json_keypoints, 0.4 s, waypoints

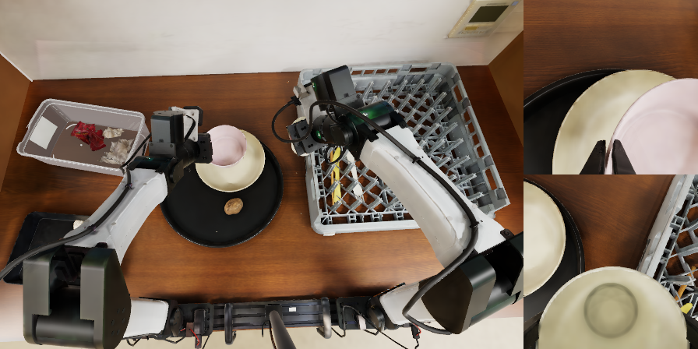R 402 -90 216, 46 21 -86, 41 -91 0, 75. L 428 167 137, 64 -24 -73, -14 -97 20, 6. Camera 69 27 794, 37 -1 -93, -4 -100 0
{"right": {"points": [346.3, -114.6, 319.3, 382.1, -46.3, 215.8, 421.4, -133.2, 216.0]}, "left": {"points": [351.3, 195.9, 224.5, 426.1, 154.3, 139.4, 429.9, 179.5, 134.3]}}

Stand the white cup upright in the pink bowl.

{"right": {"points": [346.5, -114.6, 319.4, 384.9, -52.7, 215.8, 418.6, -126.8, 215.9]}, "left": {"points": [355.9, 189.9, 212.3, 428.9, 153.8, 123.5, 431.6, 173.3, 120.1]}}
